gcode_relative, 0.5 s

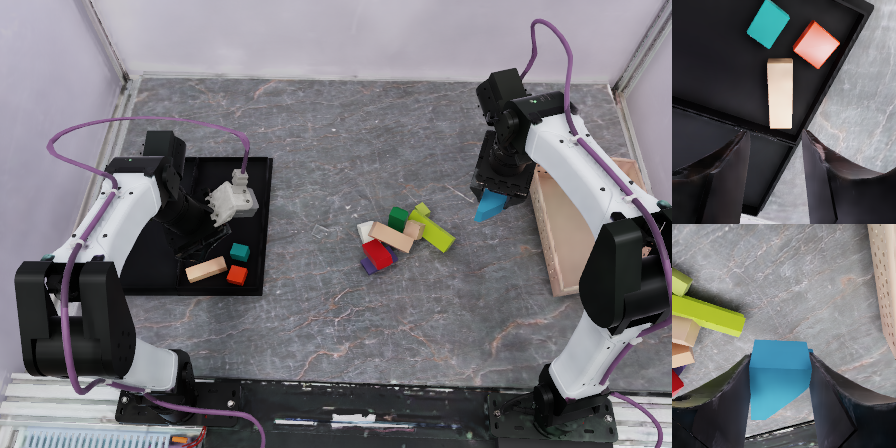R 340 -218 149, 28 -14 -95, -32 -95 4, 38. L 250 291 99, 14 -30 -94, -91 -41 -1, 35. Camera -184 24 955, 50 3 -87, 4 -100 -1

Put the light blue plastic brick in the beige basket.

T1 G91 G1 X-15.5 Y-50.3 Z-2.9 A0.0 B0.0 C-0.2 S0.0
T2 G91 G1 X0.0 Y0.0 Z0.0 A0.0 B0.0 C0.0 S35.9
